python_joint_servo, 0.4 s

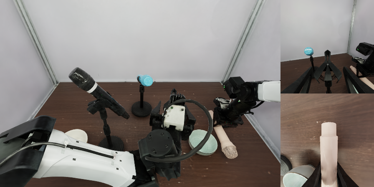R joints 7 96 62 -44 -9 11, 329 -337 57, 19 16 -97, -4 -98 -17, 32. L joints -80 125 83 60 -67 19, 240 -94 259, 97 -21 12, -21 -98 -3, 74. Camera -86 8 581, 77 -1 -63, -1 -100 0
right.servo_j([0.124, 1.671, 1.077, -0.766, -0.149, 0.194])
right.gripper.move(0.032)
left.servo_j([-1.405, 2.178, 1.453, 1.054, -1.170, 0.332])
left.gripper.move(0.074)

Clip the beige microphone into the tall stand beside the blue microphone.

right.servo_j([0.122, 1.625, 1.156, -0.898, -0.150, 0.191])
right.gripper.move(0.000)
left.gripper.move(0.075)
